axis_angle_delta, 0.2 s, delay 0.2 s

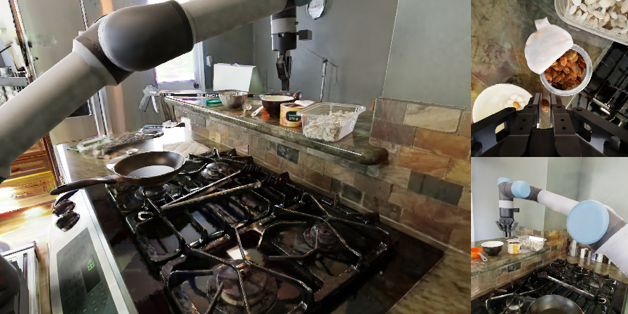R 834 129 288, 4 -6 -100, -84 -54 0, 11. Camera 172 -536 392, 53 77 -35, 82 -57 -1

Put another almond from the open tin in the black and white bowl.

position: 2.2 7.0 -1.0; rotation: -0.29 -0.23 0.93 23.6; gripper: 0.0
